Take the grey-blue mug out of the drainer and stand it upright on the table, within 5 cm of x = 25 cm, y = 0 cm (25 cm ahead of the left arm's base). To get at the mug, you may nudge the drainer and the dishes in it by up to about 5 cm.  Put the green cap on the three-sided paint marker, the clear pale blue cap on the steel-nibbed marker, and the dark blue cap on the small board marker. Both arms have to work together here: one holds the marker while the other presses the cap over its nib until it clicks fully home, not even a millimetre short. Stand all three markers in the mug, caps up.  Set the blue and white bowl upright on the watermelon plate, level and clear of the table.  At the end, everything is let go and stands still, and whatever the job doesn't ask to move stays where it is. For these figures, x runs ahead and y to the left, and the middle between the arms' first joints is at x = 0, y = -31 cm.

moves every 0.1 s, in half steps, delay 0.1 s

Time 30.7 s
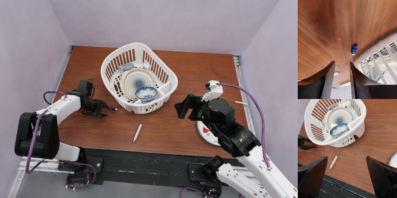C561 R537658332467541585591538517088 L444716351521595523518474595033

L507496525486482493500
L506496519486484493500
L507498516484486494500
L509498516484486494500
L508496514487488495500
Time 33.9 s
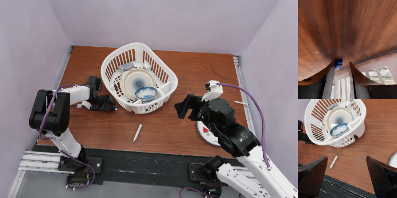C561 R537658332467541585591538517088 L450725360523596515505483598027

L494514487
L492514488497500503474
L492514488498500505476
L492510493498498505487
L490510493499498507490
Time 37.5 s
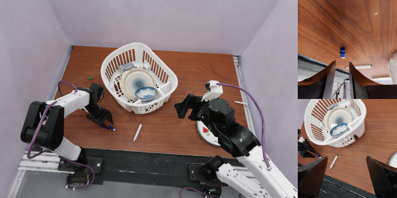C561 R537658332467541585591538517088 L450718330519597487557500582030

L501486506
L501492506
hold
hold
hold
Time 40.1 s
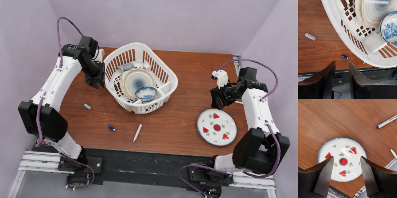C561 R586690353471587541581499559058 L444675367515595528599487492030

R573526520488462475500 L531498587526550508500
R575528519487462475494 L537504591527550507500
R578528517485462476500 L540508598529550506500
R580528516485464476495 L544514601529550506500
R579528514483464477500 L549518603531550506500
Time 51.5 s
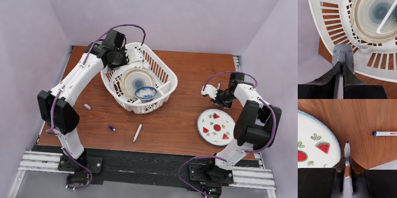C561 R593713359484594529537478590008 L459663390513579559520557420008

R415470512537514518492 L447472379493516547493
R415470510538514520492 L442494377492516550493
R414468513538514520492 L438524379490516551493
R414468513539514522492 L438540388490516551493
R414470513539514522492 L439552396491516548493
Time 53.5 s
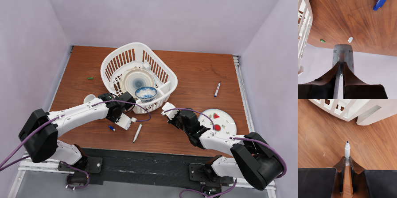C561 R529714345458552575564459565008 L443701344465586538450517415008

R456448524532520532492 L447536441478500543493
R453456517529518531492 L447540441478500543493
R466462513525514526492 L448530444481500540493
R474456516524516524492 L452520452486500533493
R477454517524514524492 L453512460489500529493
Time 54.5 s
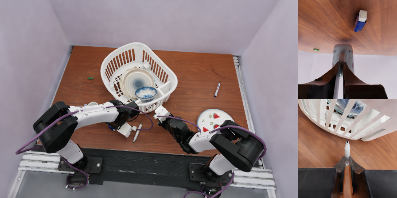C561 R518712345457536583572459556008 L442711341459585534449510414008

R483464512515510519492 L450508459487502530493
R490464511515510518492 L449504460487502530493
R492462512515510518492 L449500460487502530493
R495464513512508517492 L449498460487502530493
R497468512511508515492 L449496460487502530493
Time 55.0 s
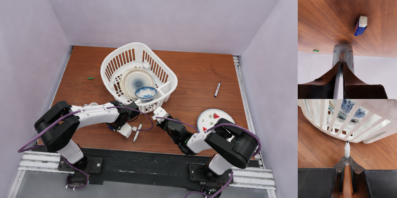C561 R517712345457533584574460554008 L442712341460585534449510414008

R498470510510508513492 L448496458487502530493
R499470512510508513492 L451494461486500528493
R498472510509506511492 L459492468487500524493
R496480506507504510492 L467490476489498520493
R497486503505502506492 L474490481491500515493
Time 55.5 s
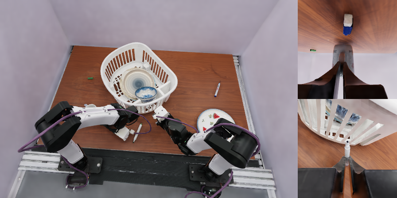C561 R516708346458527587578462549008 L438712338453582532448504414008

R498494501 L480494485492500512493
L486496489493500508493
R501504497 L492496493495500504493
R501508497 L497498497
R501508497
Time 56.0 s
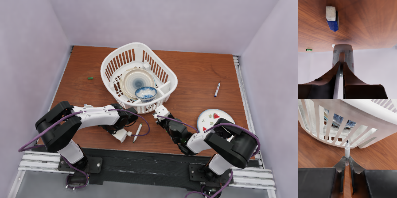C561 R516707346458525587579462548008 L436711336449581530448498414008

R501506497
R501504497
hold
hold
hold
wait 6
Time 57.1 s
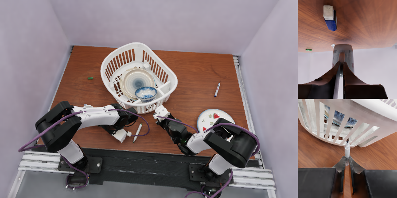C561 R516708346458526587579462549008 L436711336449581529448498414008

hold
hold
hold
L503506501
L503512501
L503514501
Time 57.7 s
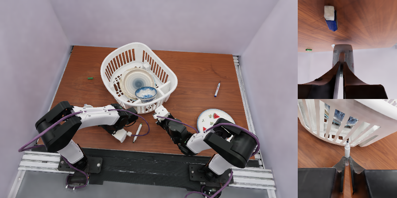C561 R516708346458526587578462549008 L436712336449581530448500414008

L499518498
L498522496
L496522495
L495524494
L493526494
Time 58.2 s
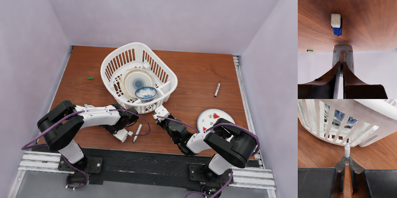C561 R516708346458526587578462549008 L437714337450581531448500414008

L493524494
L495528494
L498532490
L499534489
L500500500500500500493
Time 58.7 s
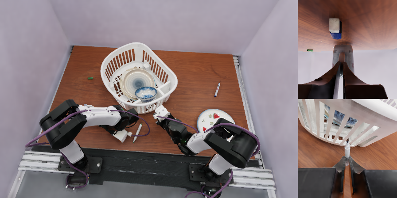C561 R516708346458526587579462549008 L436715338447578533448500415008

L500500500500500500493
hold
hold
L502500499499500498514
L502500499499500498513
L502500499499500498512
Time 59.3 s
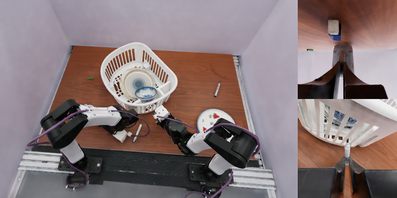C561 R516708346458526587579462549008 L436715338447578533447500415020

hold
hold
hold
L501500497499500498514
L503498497499500498514
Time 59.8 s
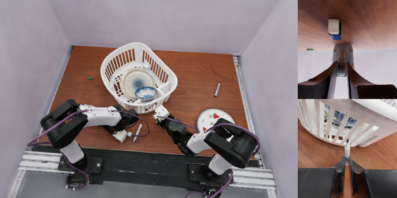C561 R516708346458526587579462549008 L436715338447578533447500415029

L508480494499500498510
L511464491
L521462488498500495500
L527470483496498491500
L540480467487498482500
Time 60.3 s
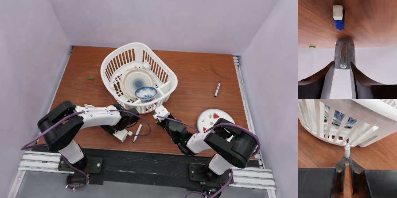C561 R516708346458526587579462549008 L439709338449578535446502416034

L554486454479498474500
L558500449473498464500
L556516448469496457500
L536524459474494468500
L529536467472498469500
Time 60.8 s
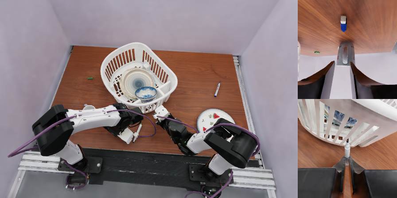C561 R516708346458526587579462549008 L447707332464589526446503416034

L527544477472500469500
L525548482474502468500
L520548486475502470500
L520544486479502474500
L521540488480502476500
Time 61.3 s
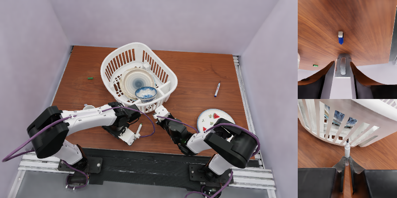C561 R516708346458526587579462549008 L449713329476596515446499416034

L521536488483502477500
L519536489483502477500
L517534490483502477500
L515528489487502482500
L514522492491500484500
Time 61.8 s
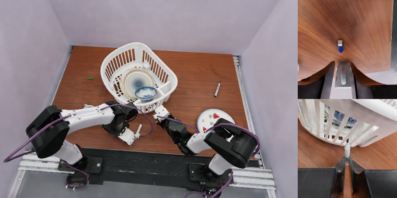C561 R516708346458526587579462549008 L451716329484598508445498417034

L513518490492500488500
L511516491493500490500
L507516492494500492500
L507514492494498492500
L506512493495498494500
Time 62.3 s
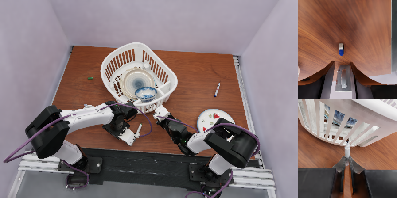C561 R516708346458526587579462549008 L452718328487599506444498417034

L505508496
L504504498
hold
hold
hold
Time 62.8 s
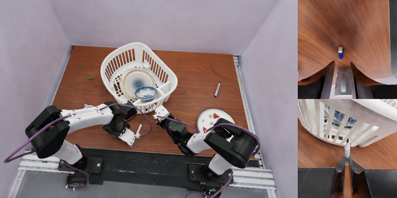C561 R516708346458526587579462549008 L452719327490599505445498417034

hold
L500514504
L502528510501502502500
L502540510
L499546507
L500544504
L501540506
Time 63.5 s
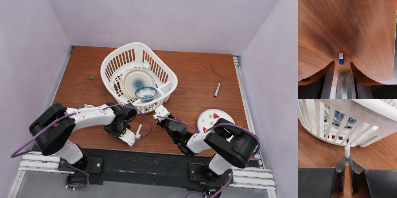C561 R516708346458526587579462549008 L452725328490599504444498417034

L502528505
L502518505
L502516504
L502516504
L502516504
L500516504503500501493
L502516504503500501493
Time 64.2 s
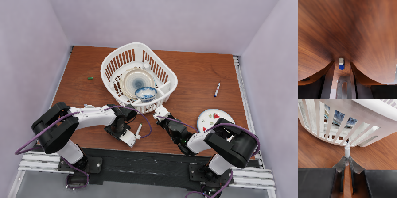C561 R516708346458526587579462549008 L453726329490599505444499417030

L500518504501500502491
L497518499
L497516499499500503474
L497516499499500503476
L499516498498500501486
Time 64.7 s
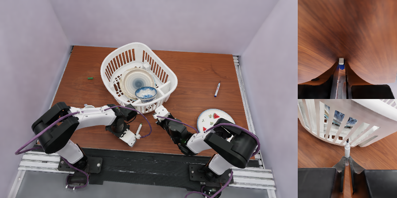C561 R516708346458526587579462549008 L453726329490599506444499417011

L502512499498502501490
L502508499498502501490
L502504499498502501490
R497500497 L502492499
R493500494498498501492 L502480499
R490498492499496503492 L501470502499502498490
R490498492 L505462506501500493490
R490498492 L509458509502500490490
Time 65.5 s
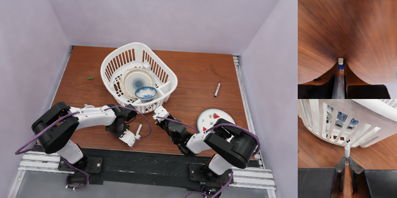C561 R515708345457526586578462550008 L452725328490599505444498417011

R490498492500498504492 L510458513504500489490
R490498493 L512460512504502489490
R494498496 L509462511503502492490
R493498494 L512462512503502492490
R497498497498502505492 L512464512503502492490
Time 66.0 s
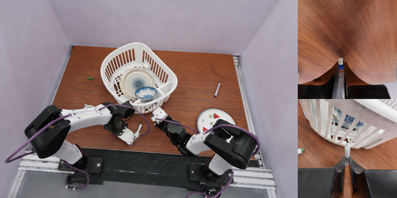C561 R513707343454526585576462553008 L453721330495600507444503417011

R500498500498504505492 L511472510504502494490
R502498504498504505492 L508476507
R503498503500504504492 L509480505
R503500503 L507480506
R503498503 L509480505
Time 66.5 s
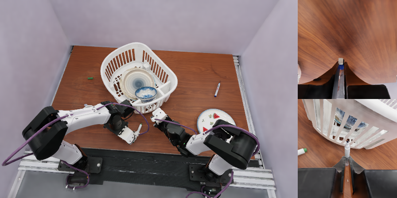C561 R512707343453525585576463553008 L453720330496600507444504417011

R503500503 L509482505
R503502503 L506488504
R505502502 L503496501
R505504502
R503504501
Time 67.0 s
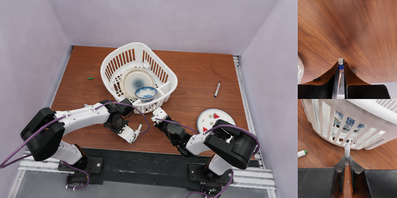C561 R512707343454524585578465552008 L453717331497600508444505417011

R503504501
R502506499
R502506499
R500506500
hold
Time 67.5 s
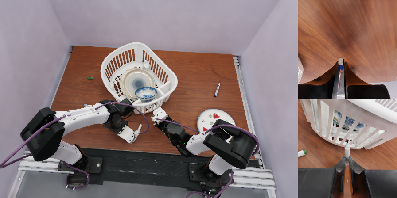C561 R513707343454525586578465552008 L453717331497600508444505417011

hold
hold
hold
R482496490499496503492 L508488514504500485490
R466492483499494507492 L512474527510500469490
R451490479499492512492 L518464540515502456490
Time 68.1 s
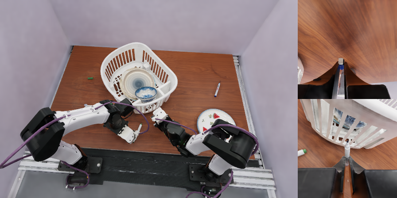C561 R512707342454525585578465553008 L454716332501600508444507417011

R442488478500492513492 L522462543518502448490
R436482485500492515492 L520472535516506449490
R432472491501494517492 L519484527513510450490
R429468495502494519492 L518480525513512450490
R429468495500494520492 L520474524516512449490
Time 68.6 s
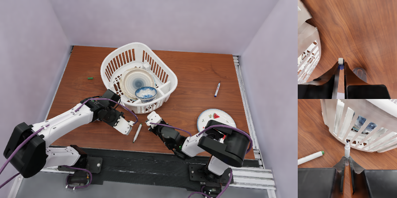C561 R501707338446523581575470559008 L456707341534592521452536420011

R431474494499494518492 L521466521520514447490
R433474493499494516492 L519462518522516446490
R431474494499494516492 L517456514522516446490
R429474495499494516492 L516452510524516447490
R431478494499494516492 L513448505524516447490
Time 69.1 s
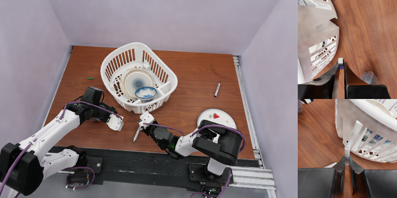C561 R490705336441520579575476562008 L456699345558576530463557427011

R431480494498492514492 L509444500526516446490
R432478496498492514492 L501440497526514446490
R428474497499492516492 L497436493525512445490
R427474498499492516492 L492430486521508444490
R426478496499490516492 L489426481515506442490
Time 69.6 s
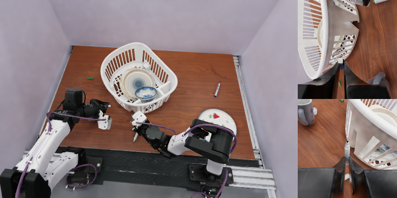C561 R480703336437516576574482565008 L452687346576550541483577439011

R427476498499488516492 L487432477505502443490
R425474499499488516492 L486440474493500442490
R424470502499488516492 L492456473479498444490
R421470501499486516492 L496468473469496446490
R424472502499486516492 L504478476460496450490
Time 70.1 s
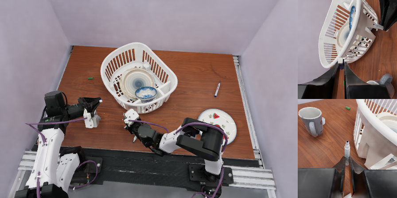C561 R469701337434512574574488567008 L446673344584525548511580441011

R427476503498486514492 L506486480454496453490
R427478503498486514492 L508496483451494454490
R426474505498486514492 L508502488447494456490
R430476506499486512492 L510506489449494460490
R439478506498486510492 L511510491451496465490
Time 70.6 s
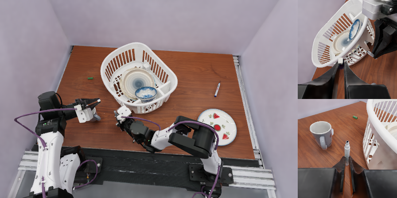C561 R458698340430506571571495570008 L447669341586516548530560426011

R447482504499488507492 L510514493455496470490
R463488501497490503492 L508514494469498479490
R472494497498492501492 L513516494465498476490
R480496496497492499492 L515520493459498473490
R483496497499494498492 L518522492451498470490
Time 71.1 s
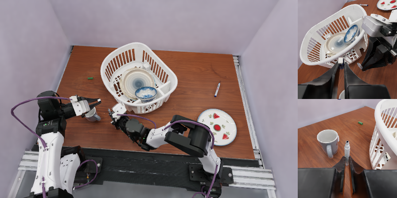C561 R453696340428504569569497572008 L448669341586513548540540417011

R483494497499494498492 L521522493448498469490
R483494497500494500492 L515518495461498476490
R486494498 L514526496459498477490
R493500499 L512528497459496477490
R497504499 L512530497460498479490
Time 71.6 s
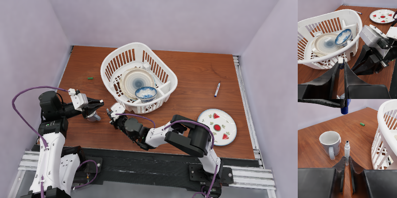C561 R451696340426504567567497574008 L451670339588511546545512411011

L508526498471498485490
L503520503481498491490
L503518501489498494490
L503520501491498495490
L501518502492498497490
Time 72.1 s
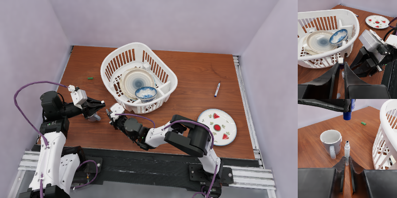C561 R451696340426505567567497575008 L452671339588511545545503411011

L501518502493498499490
L501514502
L500512504
L499510503
L497504503
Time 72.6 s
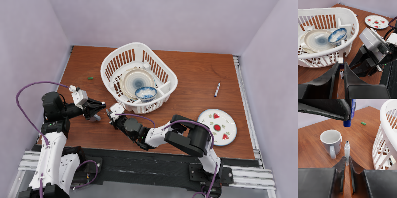C561 R451696340426505567567497575008 L452673339588511545546500411011

hold
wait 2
R498498501 L500504500
R496496502 L500510500
R496496502 L500516500
R496498502 L500520500
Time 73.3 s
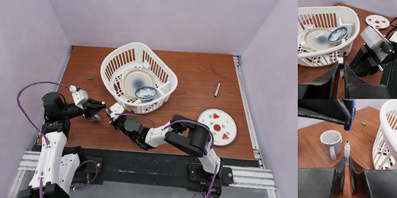C561 R450695340426504567567498575008 L452674339588512546546499411011

L500516500
R497504499 L501514502
R500504500 L501510502
R500504500 L501510502
L500506500
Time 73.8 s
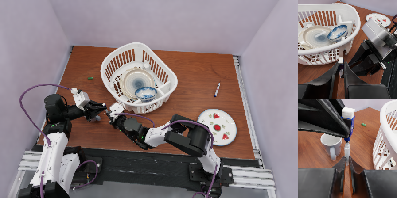C561 R450695340426504567567498575008 L452677339588512546547500412011

hold
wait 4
R500500500
R500498500
R500496500
R500492500
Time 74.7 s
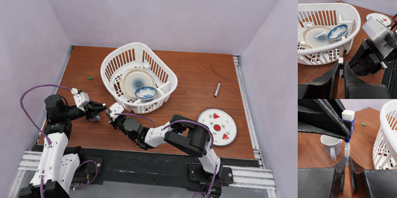C561 R450696340426504567567497575008 L452677339588512546547500412011

R500490500
R500486500501500502492
R500484500
R500480500
R500480500
R500480500
R500480500
R500480500
R500480500
R500480500
R498480501
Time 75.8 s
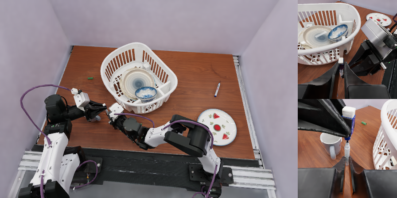C561 R450696340426506567566497575008 L452677339588512546547500411011

R498480501
R498484501
R500494500
R500496500
R500496500
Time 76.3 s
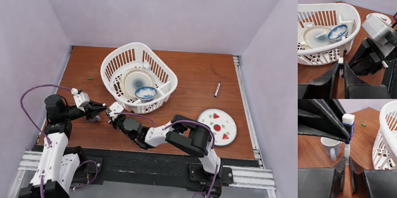C561 R450694340426505567567497575008 L452677339588512546546500411011

R500496500
R500496500
R500496500
R500496500
R500496500
R500496500
R500496500
R500496500
R500496500
R500496500
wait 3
L501498502
R502496499 L501496502
L501496502
L501496502
L499496503
L499496503
L499498503
L501500502
L499502503
L499504503
L499504503
L499504503
L499504503
L499504503
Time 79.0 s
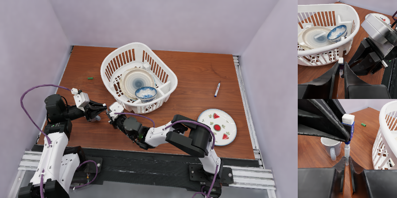C561 R450694340426504567567497575008 L452677339589511545545501411011

L499504503
L497504503
L497506503
L496506502
L498506501
L498506501
L498504501
L498504501
L498504501
L498504501
L498504501
L500504500
L500504500
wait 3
R500508500 L501496497
